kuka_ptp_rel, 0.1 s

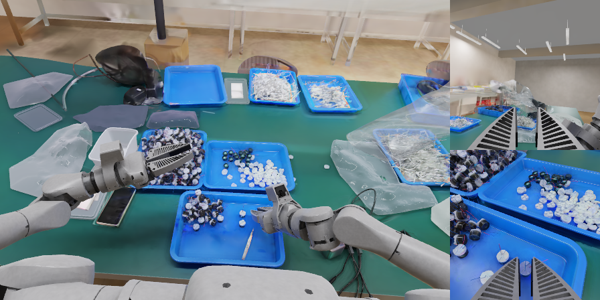R joints -58 -60 -52 -129 83 -38 -40, 524 -63 35, 63 34 -70, 47 -88 0, 17. L joints 50 74 70 -86 -91 -38 -65, 512 152 285, 33 -92 21, -94 -33 5, 28. Camera -109 33 852, 75 2 -66, 6 -100 4

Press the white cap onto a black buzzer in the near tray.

R: PTP_REL {A1 -0.06, A2 -0.01, A3 -0.07, A4 0.05, A5 -0.25, A6 0.10, A7 0.23}
R: GRIP(1.1)
L: GRIP(28.6)
